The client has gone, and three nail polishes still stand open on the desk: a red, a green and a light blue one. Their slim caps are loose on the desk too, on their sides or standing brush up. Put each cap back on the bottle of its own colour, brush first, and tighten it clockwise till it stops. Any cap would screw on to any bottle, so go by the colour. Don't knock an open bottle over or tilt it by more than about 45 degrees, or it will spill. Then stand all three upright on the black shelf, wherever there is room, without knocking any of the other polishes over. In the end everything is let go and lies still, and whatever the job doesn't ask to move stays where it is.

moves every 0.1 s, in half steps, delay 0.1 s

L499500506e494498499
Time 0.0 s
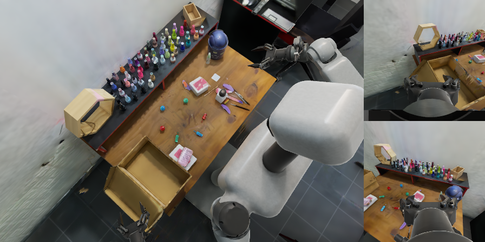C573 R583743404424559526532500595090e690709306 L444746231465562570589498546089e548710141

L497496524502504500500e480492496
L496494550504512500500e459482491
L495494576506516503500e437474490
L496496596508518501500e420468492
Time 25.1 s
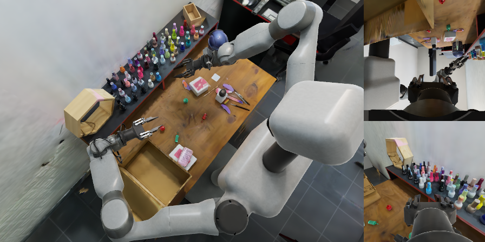C573 R487771398416555497498502600051e603655387 L474748325587517546454501589045e449693219

L515496540495490491500e499500512
L520498553491488491500e498498516
L521500561489484489500e500498518
L524504569487482488500e499498522
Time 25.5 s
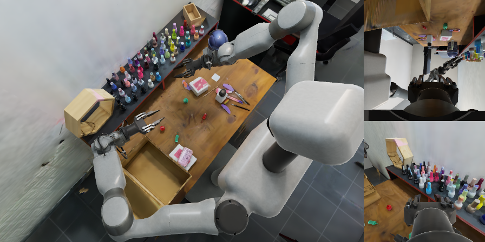C573 R487771398416555497498502600051e603655387 L475748334584514553446508584045e449693221

L527514574483480488500e499496524
L529520576481478490500e499496526
L531532574477476491500e501496526
L534544571473476493500e500496530
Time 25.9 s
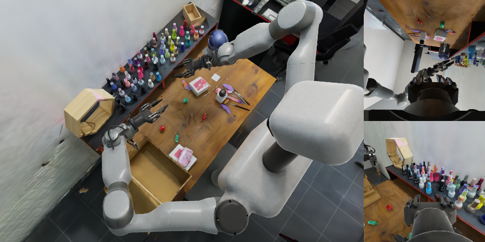C573 R487771398416555497498502600051e603655387 L479751350574516565433522571045e448692226

L536558565470476494500e502496534
L538570555468476496500e502496534
L539582541464478500500e502496534
L543594525461480505500e504494537
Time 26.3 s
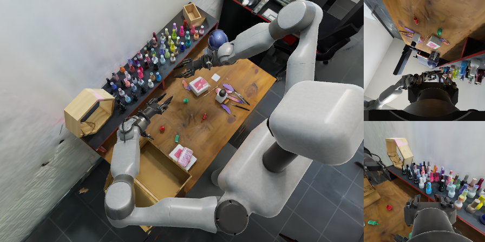C573 R487771398416555497498502600051e603655387 L484765363561529574422538549045e449692232

L543600509461482509500e504494537
L544604489458484511500e504494535
L542606473458486515500e506494535
L538604456457488521500e506494535
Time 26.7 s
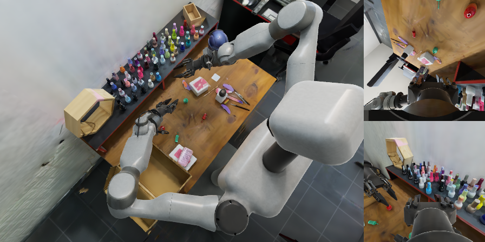C573 R487771398416555497498502600051e603655387 L489786364546555569413542524045e449691239

L536600440457492523500e508494535
L531590429461496525500e508494535
L522580420462500528500e508494533
L517568413464504530500e508494531
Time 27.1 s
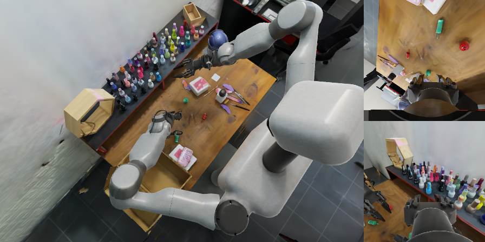C573 R487771398416555497498502600051e603655387 L493806351529581551405530507045e451689246

L509556414466506530500e508494529
L504544416470508531500e508496529
L498532419472510529500e509496525
L497522425475510527500e507494523
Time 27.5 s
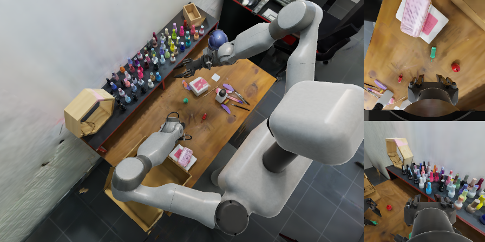C573 R487771398416555497498502600051e603655387 L493817334510595530401509506045e452688252

L492514437481510526500e507496521
L495508445483512522500e506496519
L494504453486510518500e506496515
L494500465490508515500e504496513
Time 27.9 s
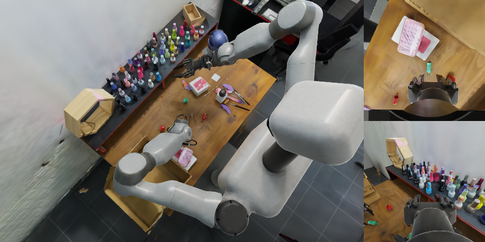C573 R487771398416555497498502600051e603655387 L490820321494599516401492512045e454688256

L495500473493506511500e503496508
L498500484495504505500e501498506
L501500494e502498502
hold
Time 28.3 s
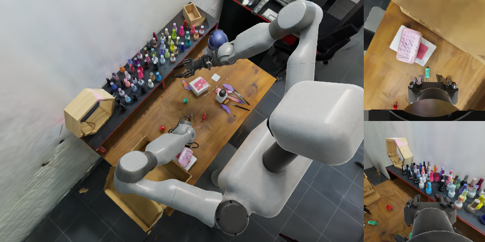C573 R487771398416555497498502600051e603655387 L488819317488599512402486516045e454687257

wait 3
R507528495505490495500e480504502
R525598481515466480500e431520506
R559684461521436458500e374548507
R594732443523418446500e345578501
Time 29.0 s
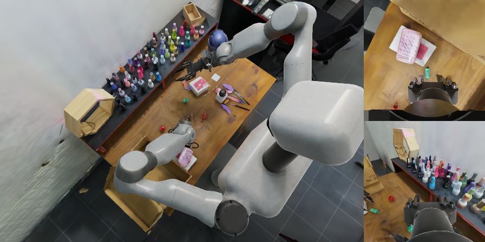C573 R491783395423562487480496598051e595658388 L488819317488599512402486516045e454687257

R610718441517420448500e354590492
R586650454509444463500e399574490
R539570481504474482500e453538492
R506520497502494496500
